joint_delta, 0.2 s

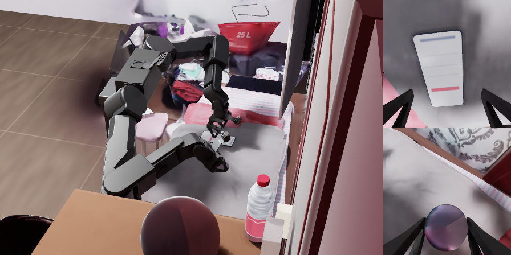R joints -43 70 47 -131 -74 -19 59, 482 -241 284, 53 35 -77, 57 -82 2, 54. L joints 67 -50 -107 125 96 62 -48, 397 224 80, -1 0 -100, -23 -97 0, 92. Torso joints 60. Base. Camera 668 -1576 1478, -17 78 -61, 98 22 0

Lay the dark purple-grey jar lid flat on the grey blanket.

R500439530505543478510459 L545500470504477454468496 B500500500
